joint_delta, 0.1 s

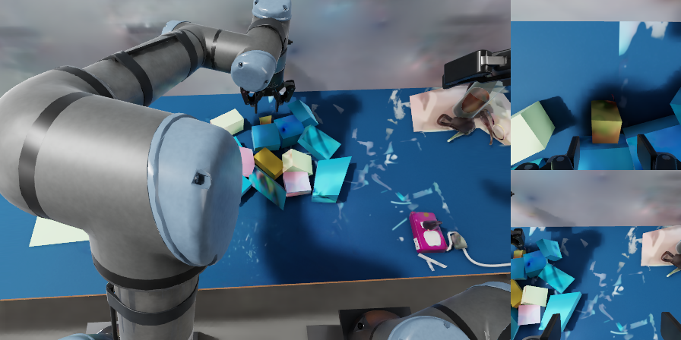R joints -72 -53 -113 -77 81 15, 372 -348 425, 48 -2 -87, -1 -100 2, 88. L joints -109 -123 -84 -63 90 -21, 600 -64 81, -1 0 -100, 3 -100 0, 56. Camera 61 -3 774, 45 -3 -89, -5 -100 1

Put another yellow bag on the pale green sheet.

L501494505502500505499
